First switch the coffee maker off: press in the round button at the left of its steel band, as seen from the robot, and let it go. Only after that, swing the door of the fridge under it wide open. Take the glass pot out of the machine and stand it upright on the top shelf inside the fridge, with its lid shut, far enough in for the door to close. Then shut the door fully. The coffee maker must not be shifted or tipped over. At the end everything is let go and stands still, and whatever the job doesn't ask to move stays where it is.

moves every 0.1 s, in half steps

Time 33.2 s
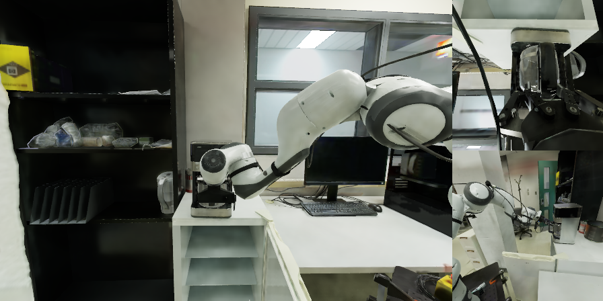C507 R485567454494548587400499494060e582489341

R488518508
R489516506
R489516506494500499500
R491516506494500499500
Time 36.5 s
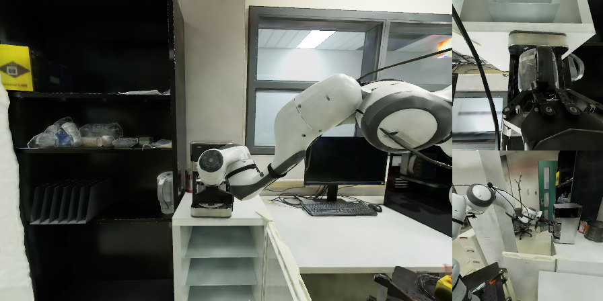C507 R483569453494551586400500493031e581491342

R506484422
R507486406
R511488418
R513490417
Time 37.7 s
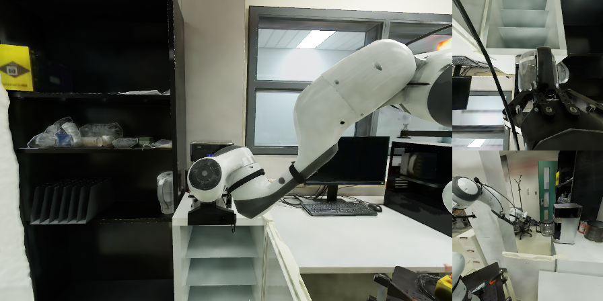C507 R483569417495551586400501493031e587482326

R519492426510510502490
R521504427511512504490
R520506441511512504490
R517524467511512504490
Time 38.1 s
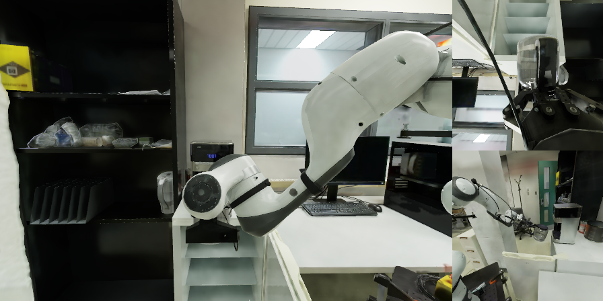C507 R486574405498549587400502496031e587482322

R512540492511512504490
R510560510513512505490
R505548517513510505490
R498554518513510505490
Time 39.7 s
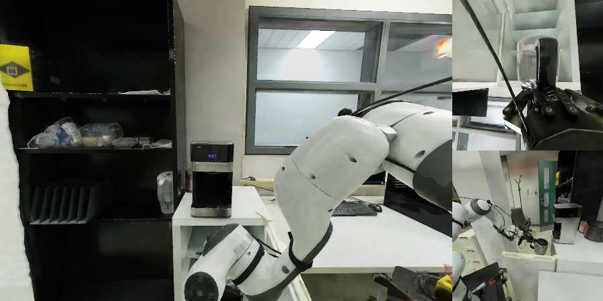C507 R494618406507543590400503506031e571506319

R481570525511508506490
R481574523511508506490
R483560523511508506490
R483554523511508506490
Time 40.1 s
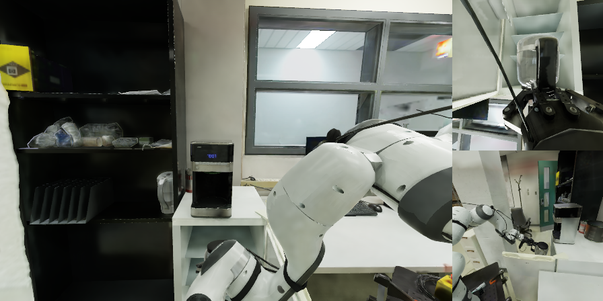C507 R494629407509543590400503508031e568516320

R483544521511508506490
R483536521511508506490
R486530520511508506490
R486524520511508506490
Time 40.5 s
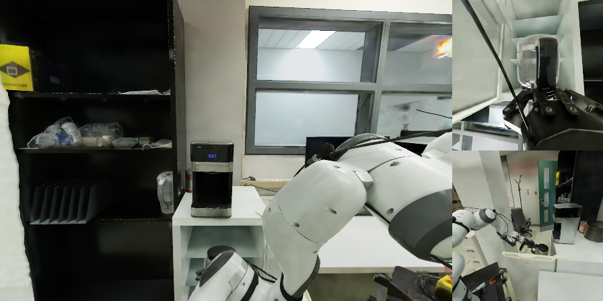C507 R494636408509542590400502509031e566522321

R488518518511506504490
R488514518509506504490
R490510516509506504490
R490510516509508506490
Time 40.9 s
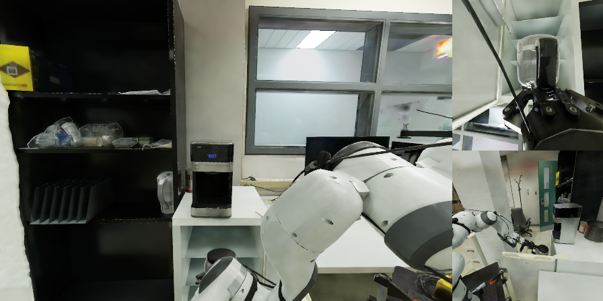C507 R494640408510541590400502510031e565526321

R490510516509508506490
R490506516509508504490
R490500516509506504490
R493496515509506504490
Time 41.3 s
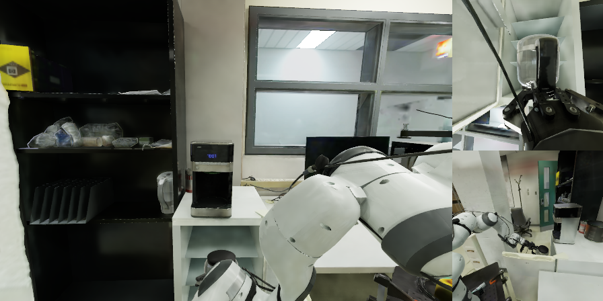C507 R494642408510541591401502510031e565528322

R493492515509506504490
R493490515509506504490
R493490515509506504490
R493494513507504504490
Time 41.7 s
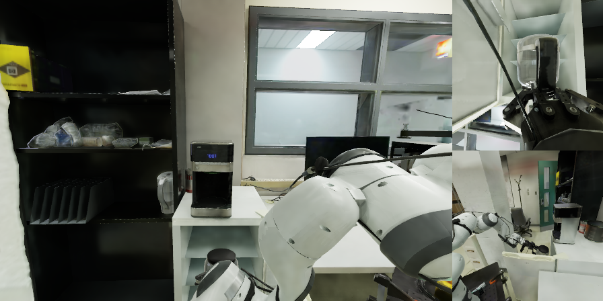C507 R494641409511539591401501512031e565529322

R494498509505502503490
R497500504
hold
hold
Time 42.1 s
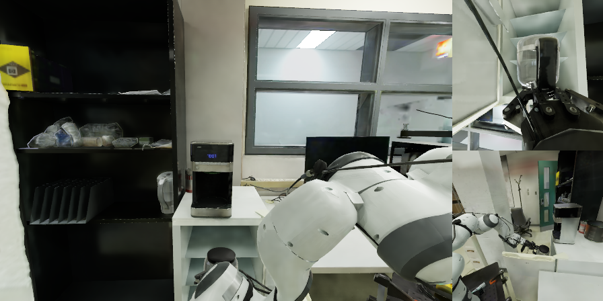C507 R493641410512538592401500513031e565531322

hold
R500496500
R500496500
R500496500
R500496500
R500496500
R500496500
R510492529502504498490
R521490555506508499490
R524488570506510499490
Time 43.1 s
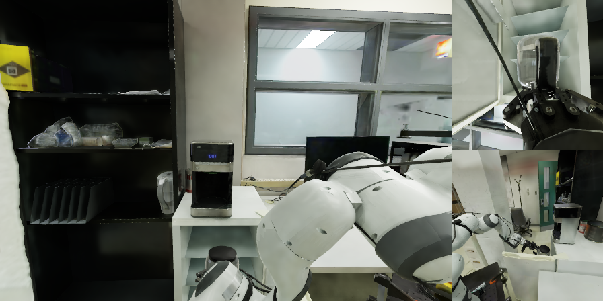C507 R495640413514536592401500515031e565531324

R527490587508510500490
R523494595509510498490
R519496588509508498490
R512502588507504497490
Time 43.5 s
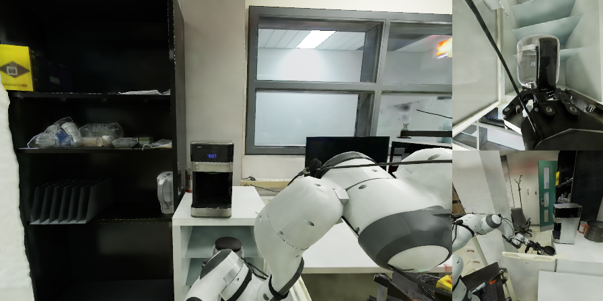C507 R500638426520533592402499522031e564532329

R508504589
R503506584
R500510588
R499512594
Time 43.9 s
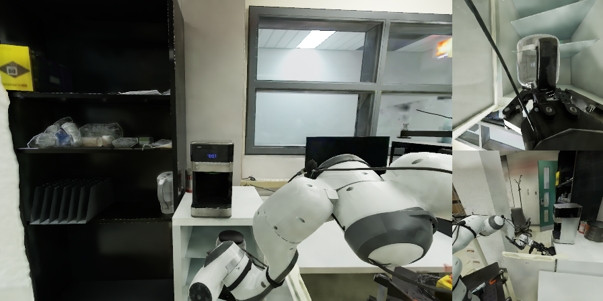C507 R503638438522531592403498524031e564535335

R496512587498494498490
R495514591498494498490
R495514595499494496490
R492514586499494496490
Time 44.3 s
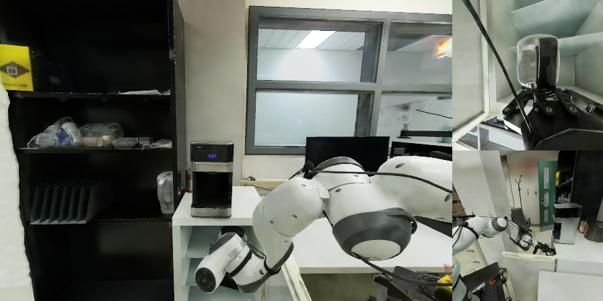C507 R505638451523531592403498525031e565538342

R492516588499492496490
R490516588498492498490
R490516588498492498490
R490516588498492498490
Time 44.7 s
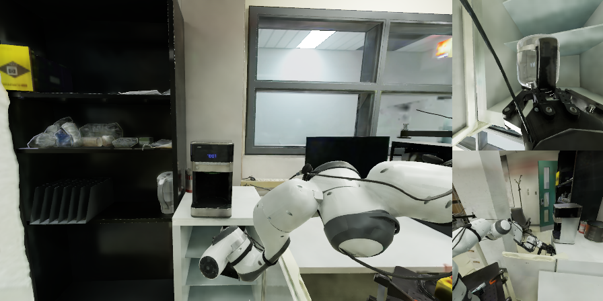C507 R507639464523531592403498525031e567542350

R490516588498492498490
R489516583498492498490
R485516564498490498490
R483518554498490498490
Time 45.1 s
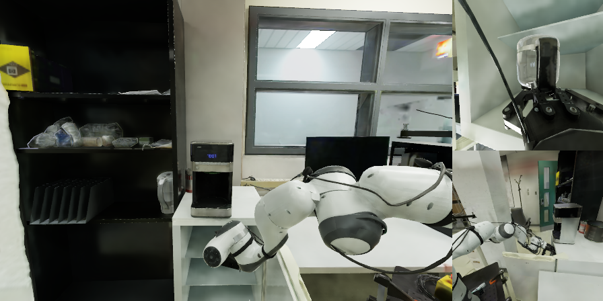C507 R509639475524531592403498526031e570547357

R481518543499490496490
R480518539499490496490
R481518535499490496490
R481516525498492498490
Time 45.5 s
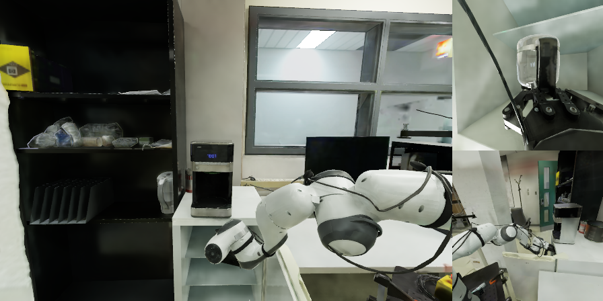C507 R509640480523531592403499525031e572551361

R482520517498492498490e519534526
R481524510498492498490e519534524
R482526507498494498490
R487528503
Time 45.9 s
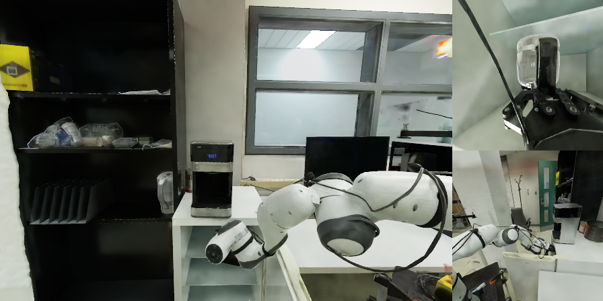C507 R509642482522531593403499523031e573553363

R487528501
R488528500
R488524500498494498490
R488522498496494497490
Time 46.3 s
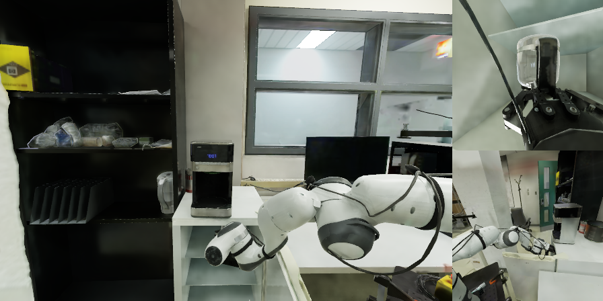C507 R508643482522530593403498523031e574556364

R490522498496496497490
R490520498496496497490
R490520498496496497490
R491520496495496497490
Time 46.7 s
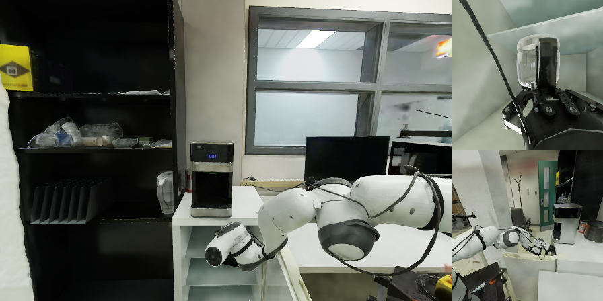C507 R508643482521530593403499523031e575557364

R493520496494496499490
R495520495
R497518495
R499516496
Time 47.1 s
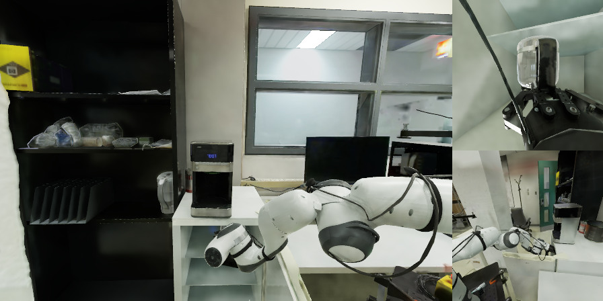C507 R507645482521530593402500522031e575558365

R500510498
R500506500
hold
hold
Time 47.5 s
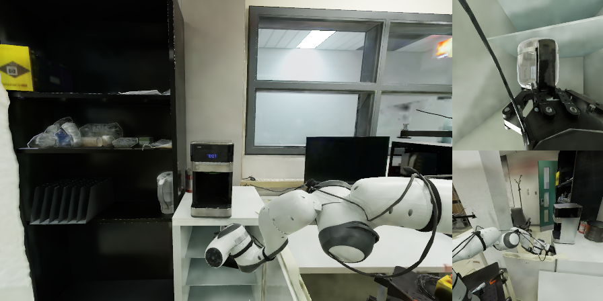C507 R507646482520531593402499521031e576559365

hold
hold
hold
R502500498500500500525
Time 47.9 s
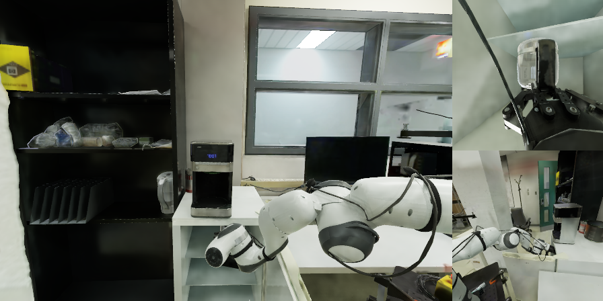C507 R507646482520532593402499521031e576559365

R502500498500500500525
R502498498500500500525
R502498498500502498517
R504498499500502498508
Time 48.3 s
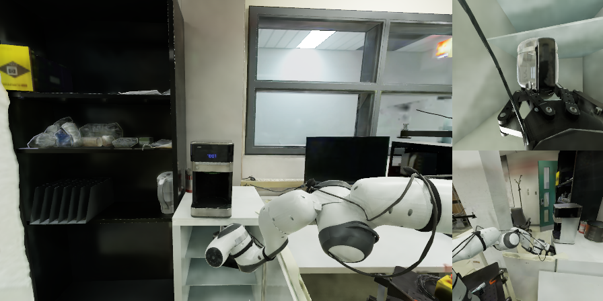C507 R507646482519532593402500521056e576559365

R504498499
R504498499
R504498499
R502498498
R502496500
R502496500
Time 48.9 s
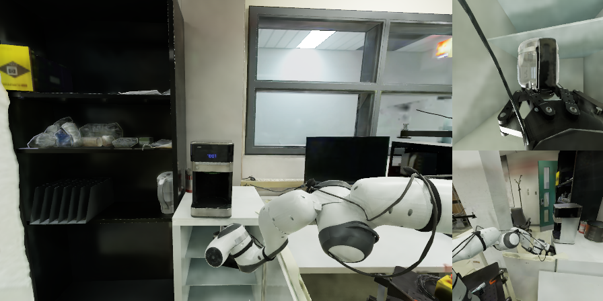C507 R507646482520532593402500521056e576558365

hold
R494490472
R487484446
R484478421
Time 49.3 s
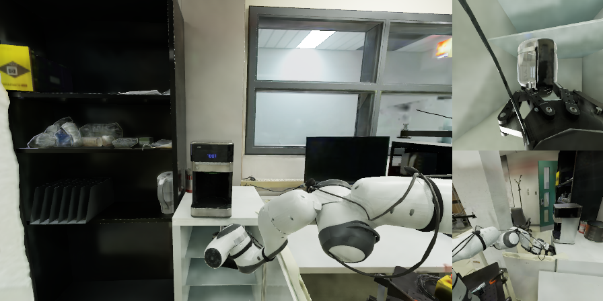C507 R505645479520532593402501521056e574557363

R485472407
R490468400
R499464398
R508472420
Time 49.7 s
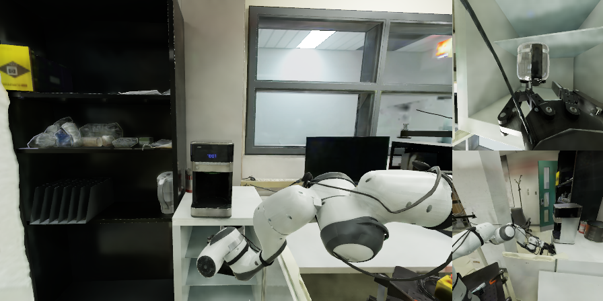C507 R501641466519530593402501520056e569549354

R512468421
R515464419499504504500
R515460417499504506500
R510456410
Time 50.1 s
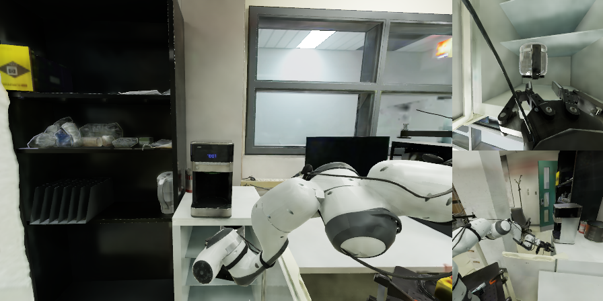C507 R499636455520530593402501520056e566541347

R509454406
R510456412
R514466433
R517470446
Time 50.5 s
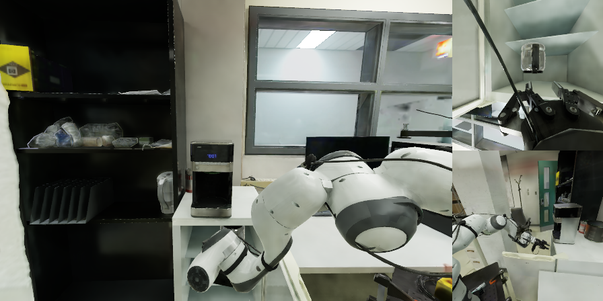C507 R498630444519530593402501520056e565532339

R518476455
R516478460
R514480464
R511482468
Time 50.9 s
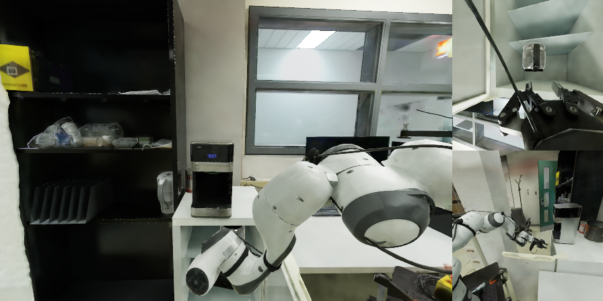C507 R498628438520531593402502520056e565528336

R510484471
R510486473
R511486476
R509486477
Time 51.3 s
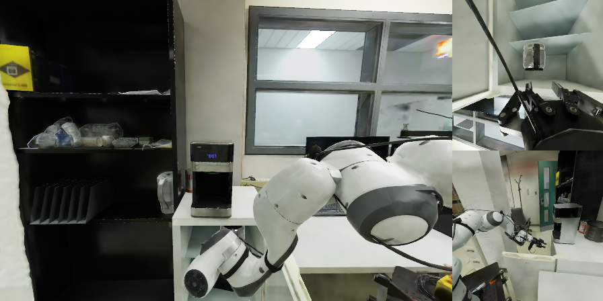C507 R498626435520531593402502520056e565526334

R510488480
R509490486
R510492490
R509494494
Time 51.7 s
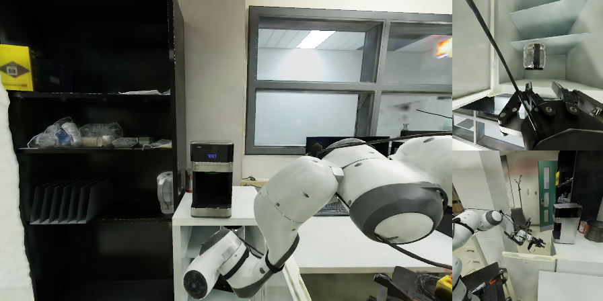C507 R498625434520531593402502520056e565525333

R509496494
R509496496
R509496496
R507496495
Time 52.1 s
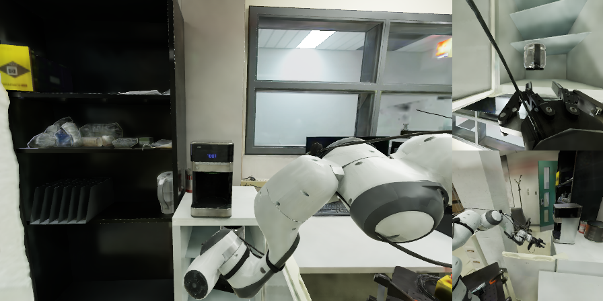C507 R499625433520531593402500521056e566524333

R505496497
R502496498
hold
hold
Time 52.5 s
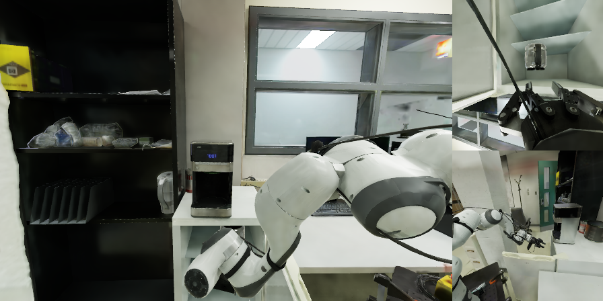C507 R500625433521532592403499522056e566523333

R497500504
R495500503
R495500503
R495500503
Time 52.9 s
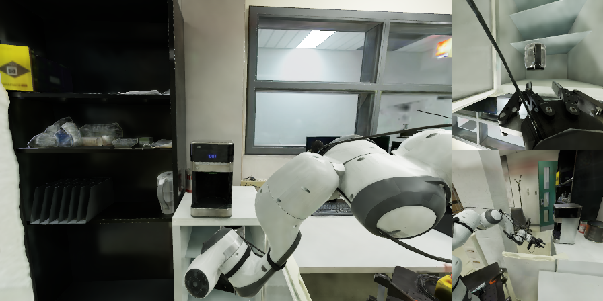C507 R500625433520531593402499522056e566523333

hold
hold
hold
R511482488486490499494
R523462476472482498494
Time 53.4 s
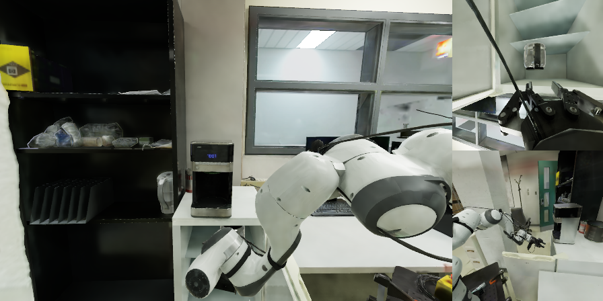C507 R499624433518532593402500519052e567520333

R538444463459474500489
R552426454451472500495
R564418450446470497490
R570418447444470496495
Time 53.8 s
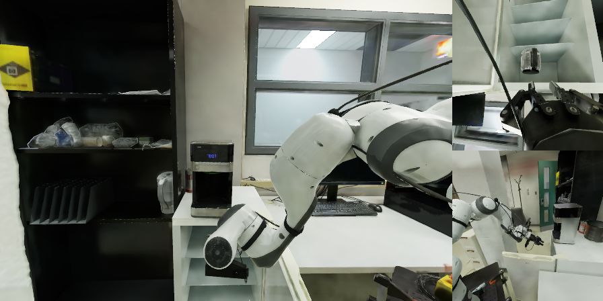C507 R502616428505550586400501505042e574500335

R576422446444470496489
R581426445446468497493
R589432445446468495487
R593436444446468495493
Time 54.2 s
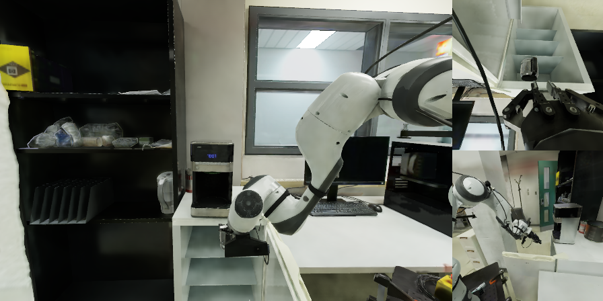C507 R511606421494570571401502490028e590480339

R599446445450470494489
R601454445454472495500
R591462454462478494495
R593472456466480495494
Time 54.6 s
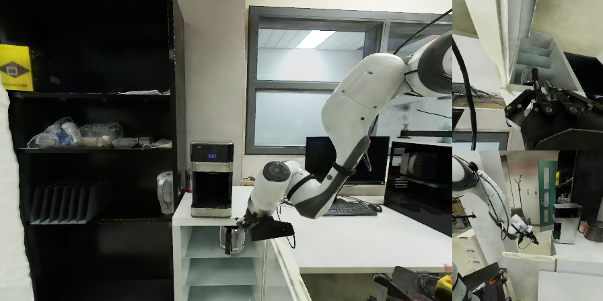C507 R524601414489584554403502476020e606469343

R594480460469482494495
R598486463469484494500
R577488475476488497500
R576488477478488497495
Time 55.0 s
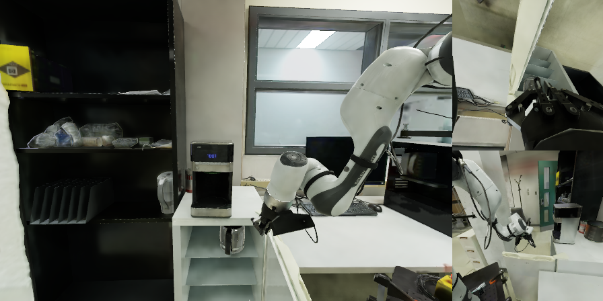C507 R537600409489590541405503468014e617464344

R580488478478488497495
R590490478476488497500
R573488484482490498500
R575486485482490500495
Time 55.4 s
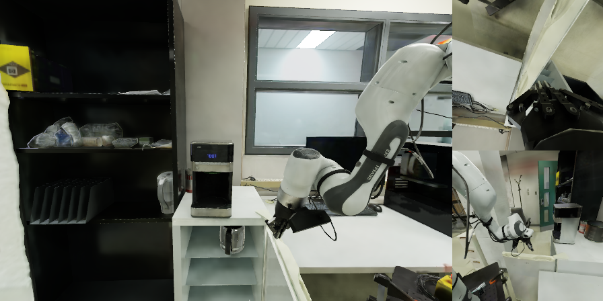C507 R549601404491594532408504462009e625461343

R579488482482490500495
R588488479478488499500
R572488488484492501500
R571502490484492501500
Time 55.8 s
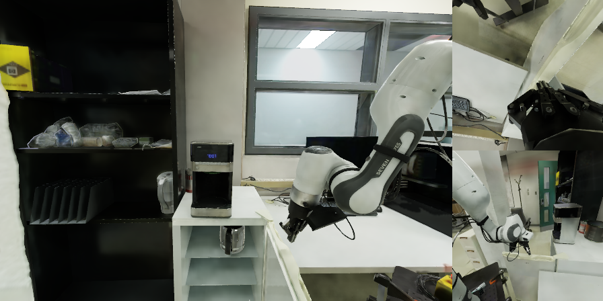C507 R560601400492597522410502456004e633459341

R573516493484492499500
R575530493482492498490
R553550501487496501496
R527566508493498505497
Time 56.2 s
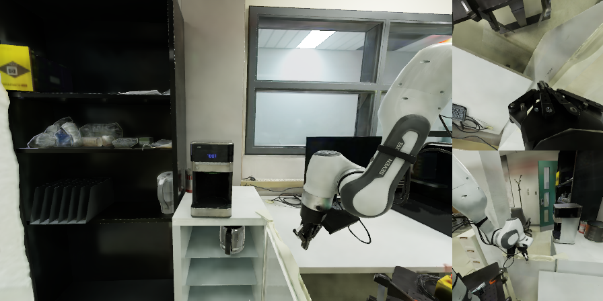C507 R570607396493599514412501452000e634459342

R507580514
R474578519500504502500
R444570525502506500500
R413546527504508501500
